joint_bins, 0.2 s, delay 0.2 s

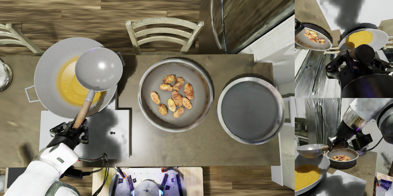R joints -2 -38 36 -138 -7 133 49, 433 246 337, 60 -13 -79, 21 98 -1, 31. Camera 454 -13 1011, 10 1 -99, -1 -100 -1

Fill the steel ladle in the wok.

119 124 128 126 126 123 136 1
